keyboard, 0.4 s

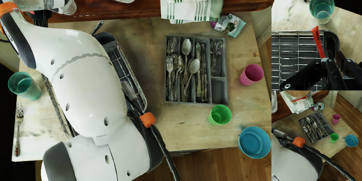R -302 728 406, -26 94 -24, -42 11 90, 11. Camera 1022, 0 95 30, 100 0 0

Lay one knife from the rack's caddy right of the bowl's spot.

> d32 f16 w10 i5 e2 l1 z16
